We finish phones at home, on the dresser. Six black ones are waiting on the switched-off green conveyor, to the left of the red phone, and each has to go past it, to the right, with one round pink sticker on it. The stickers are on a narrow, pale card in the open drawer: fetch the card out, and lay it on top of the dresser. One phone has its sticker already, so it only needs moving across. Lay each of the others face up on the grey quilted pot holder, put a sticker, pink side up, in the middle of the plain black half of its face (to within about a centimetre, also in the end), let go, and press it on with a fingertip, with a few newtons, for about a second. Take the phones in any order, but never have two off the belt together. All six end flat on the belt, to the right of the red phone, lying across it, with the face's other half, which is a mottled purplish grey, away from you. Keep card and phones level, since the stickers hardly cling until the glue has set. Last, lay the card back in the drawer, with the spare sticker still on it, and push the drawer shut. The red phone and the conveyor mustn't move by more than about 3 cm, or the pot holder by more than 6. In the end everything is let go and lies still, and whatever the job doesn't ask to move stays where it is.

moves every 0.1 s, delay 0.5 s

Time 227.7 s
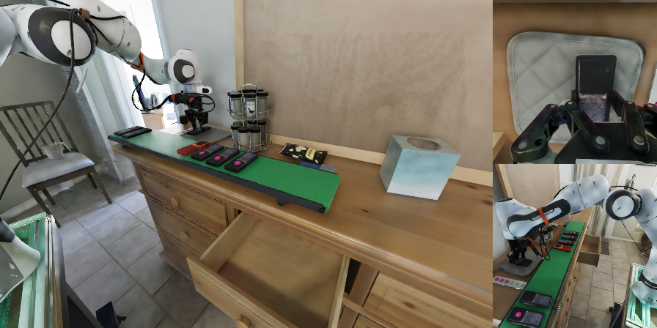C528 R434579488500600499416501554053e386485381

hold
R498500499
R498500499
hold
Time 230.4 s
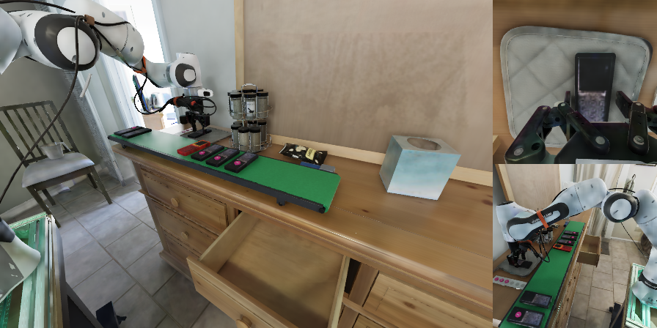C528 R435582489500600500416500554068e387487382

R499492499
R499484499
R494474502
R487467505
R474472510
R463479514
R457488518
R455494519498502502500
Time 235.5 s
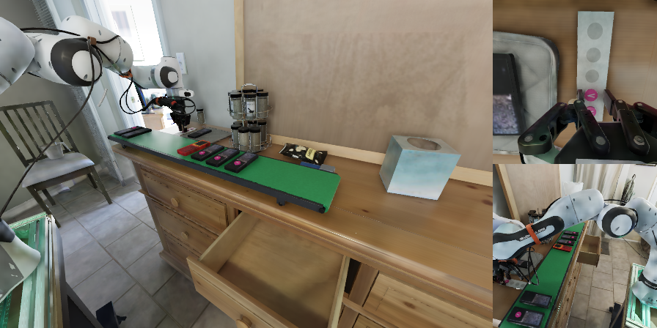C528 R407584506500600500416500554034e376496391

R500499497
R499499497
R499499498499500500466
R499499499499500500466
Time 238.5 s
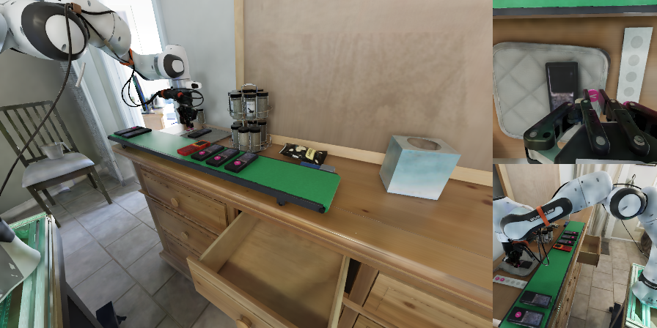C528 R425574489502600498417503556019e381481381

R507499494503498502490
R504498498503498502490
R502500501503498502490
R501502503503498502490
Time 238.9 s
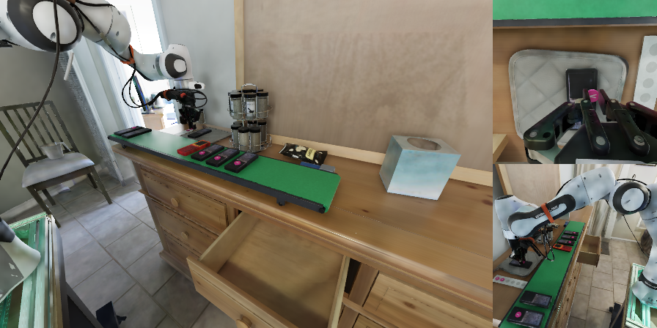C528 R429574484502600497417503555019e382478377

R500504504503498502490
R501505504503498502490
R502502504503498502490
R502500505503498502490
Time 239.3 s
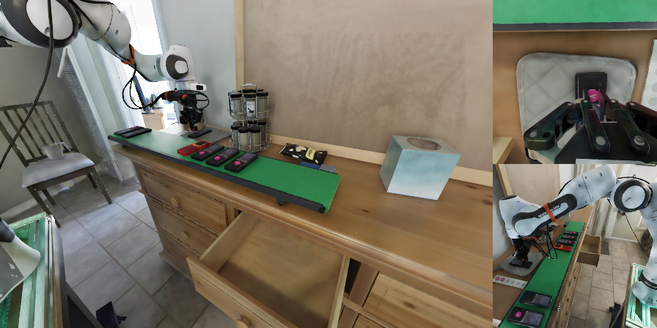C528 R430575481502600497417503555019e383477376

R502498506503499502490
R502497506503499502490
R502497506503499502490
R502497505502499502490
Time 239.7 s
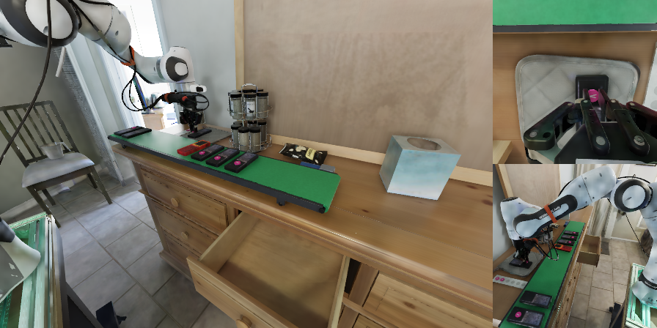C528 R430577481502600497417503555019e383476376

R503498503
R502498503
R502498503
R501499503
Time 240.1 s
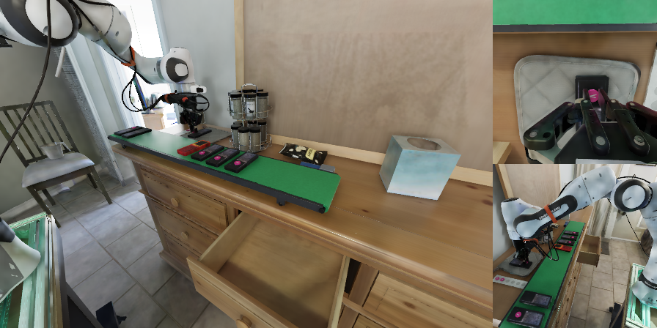C528 R430577481501600499416501555019e383476376

R500500503
R500501502
R499502501
R499502501
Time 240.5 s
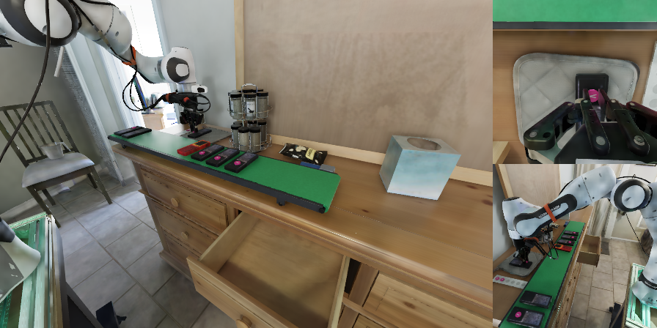C528 R431576481500600500416500554019e384476376

R499503501
R499502501
R499502501
hold
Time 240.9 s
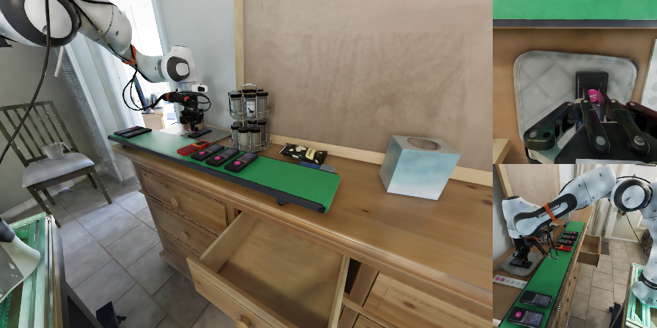C528 R431576482500600500416500554019e384476376

hold
hold
hold
hold
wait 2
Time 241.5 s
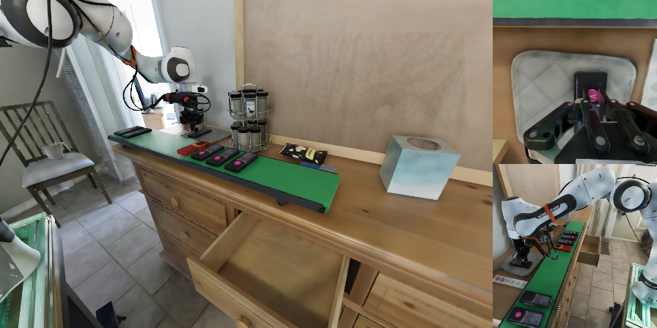C528 R430576482500600500416500554019e384477376

R500502499
R501505499
R501506499
R501507499
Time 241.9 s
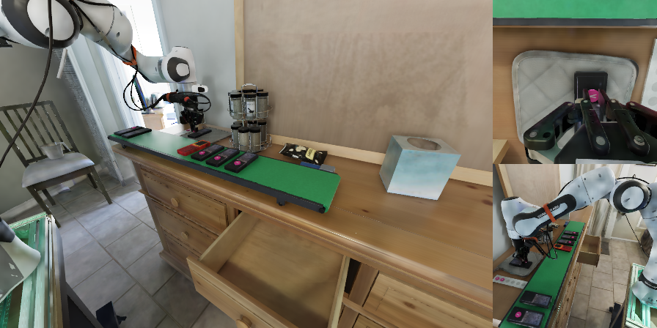C528 R431576482499600500416500554019e384477376

R501507500
R500506501
R501505501
R501503502
R501502502
R501501502
R501501502
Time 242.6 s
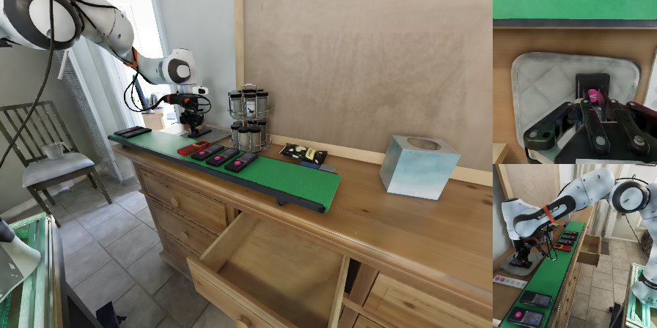C528 R431578482499600499416500554019e384478377

R501501502
R501501502
R501501502
R501501501501500499540
R500501500501500499540
R500501498500500499540
R499501497500500500540
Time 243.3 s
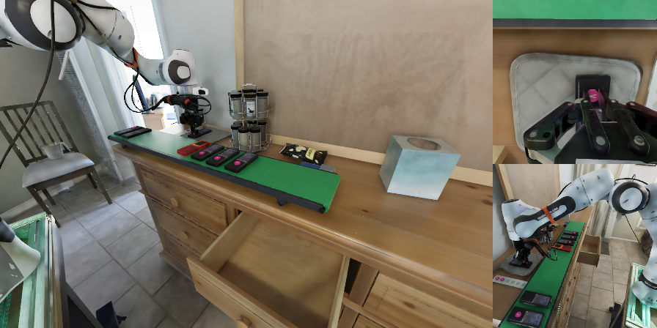C528 R431579482499600499416500554019e384478377

R499500497499500500540
R500499498500500500534
R500498498500500500525
R500498498500500500516
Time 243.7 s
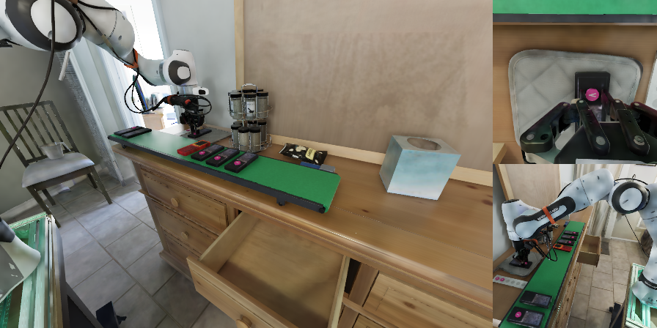C528 R431579483500600500416499554037e384478377

R500498498500500500507
R500498498
R500498498
R500498498
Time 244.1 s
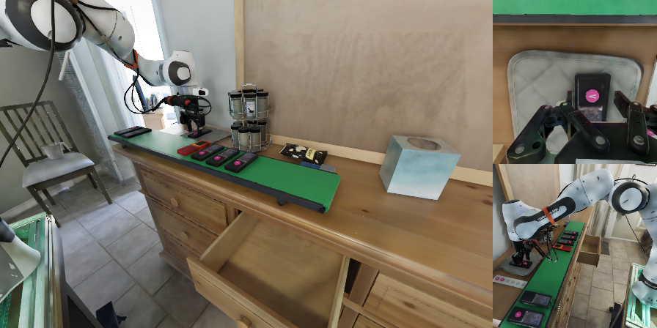C528 R431579482499600500416500554073e384478377

R500498498
hold
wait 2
R495499504
R489498509
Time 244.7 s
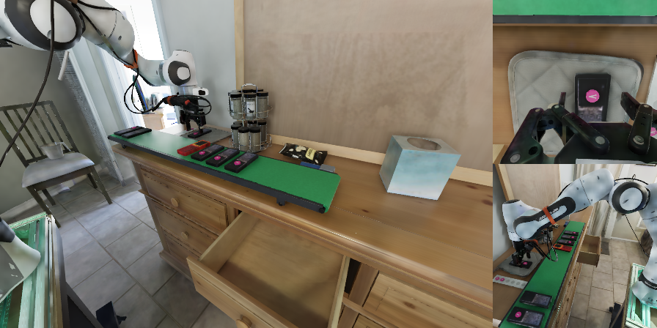C528 R431579482500600500416500554081e384478377

R484498513
R481499515
R482500516
R485501515
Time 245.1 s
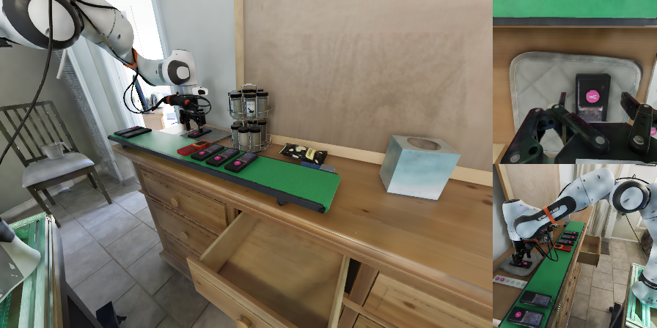C528 R431579482500600500416500554081e384477376

R490501512
R493501511
R493502512
R492503513
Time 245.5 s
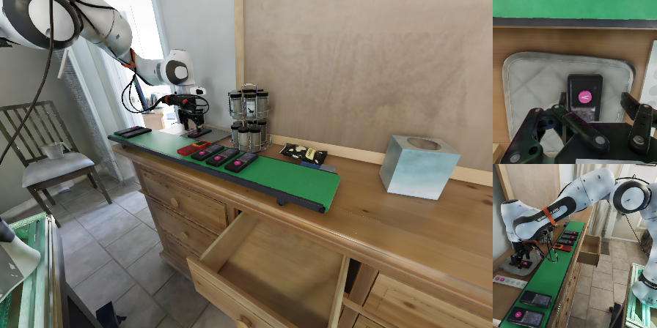C528 R427579484500600500416500553081e383477377

R491503514
R493503513
R495503512
R498503511
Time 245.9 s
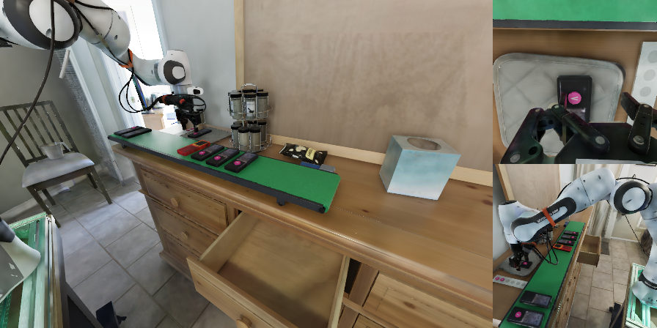C528 R424578485500600500415500553081e381477378

R499503510
R500503510
R500503508
R501502505
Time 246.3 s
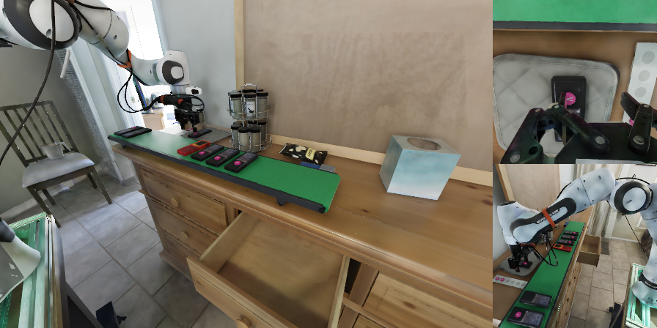C528 R422578486500600500415500553081e381478378

hold
R501499498
R500498497
R499498497
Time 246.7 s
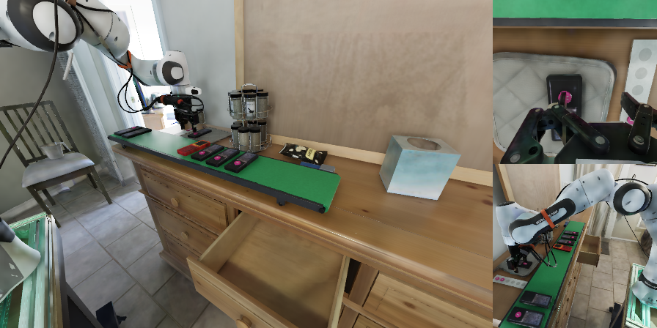C528 R422579488499600501416499554081e381479379

R499498498
R499499498
R499499498
R499499498
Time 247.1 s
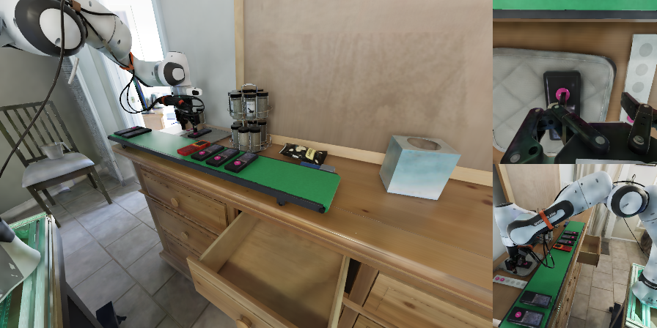C528 R422580489499600500416499555081e381480380

R499499498
R499499498
R499501498
R499503497
R499504497
R499506497
R499508497
R499509497
R499508498
R500507499
R501505500
R501505500
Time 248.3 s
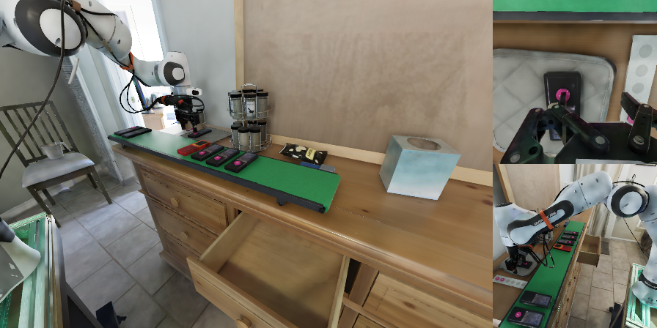C528 R422580489499600500416500554081e381480380

R501504501
R501504501
R501503500
R501503499
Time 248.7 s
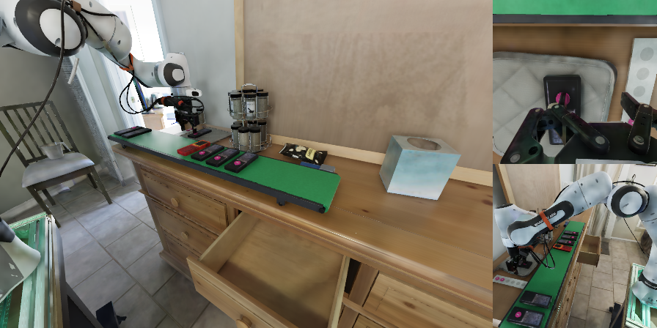C528 R421581488499600499416500554081e381480380

R500503498
R500503498
R500503498
R500503498
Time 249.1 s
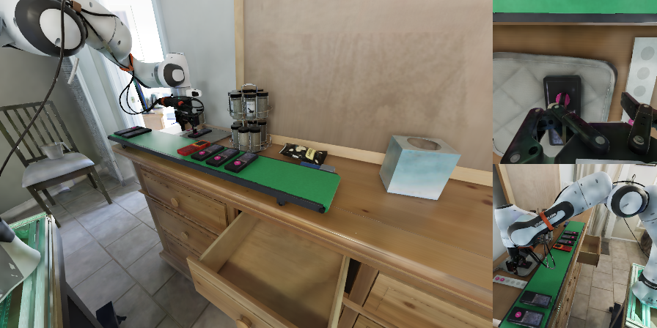C528 R422581489499600500416500554081e381480380

R500502498
R500502498
R500502498
R500502498
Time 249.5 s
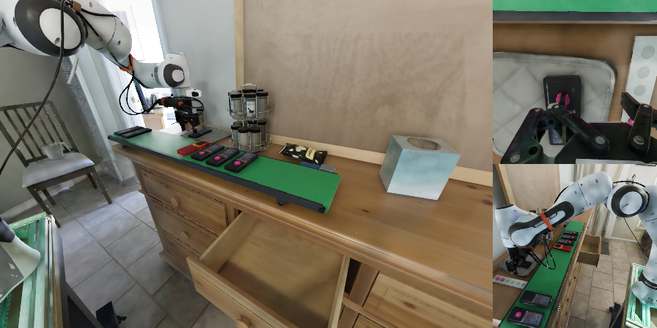C528 R422581489500600500416500554081e381480380

R500502498
R500489498
R500475498
R506468498
R511461498
R521466498
R528475500
R532486502
R532493505
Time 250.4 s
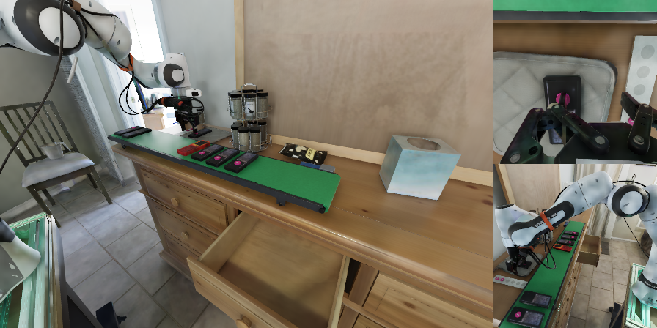C528 R422581489500600501416500554081e381480380

R523496508499498502500
R514502509499497502507
R508506510500497502507
R504503509500497502506
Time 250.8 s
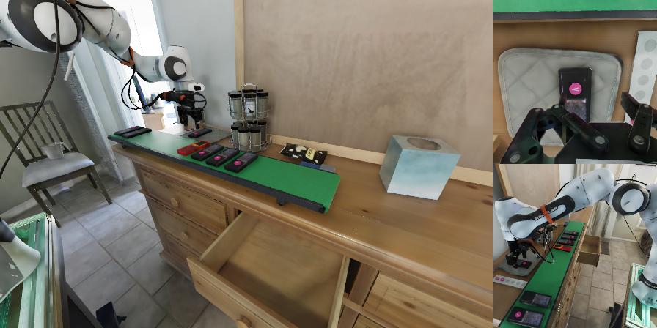C528 R429574487501600501417501556081e383479379

R504502509500497501500
R504500509
R504500510501497500500
R504498510501497500500
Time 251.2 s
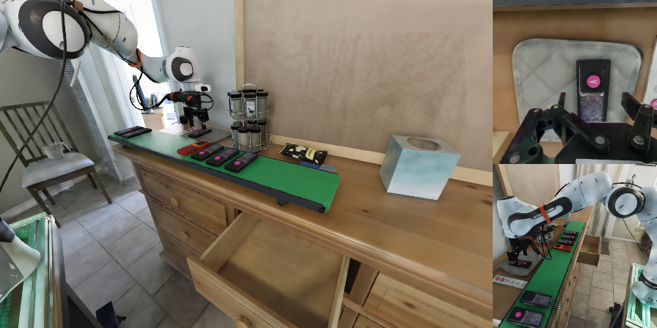C528 R434577487501600500418501557088e385483380

R505499510501497500500
R505499510502497500500
R505500511502497500500
R505498511502497500500
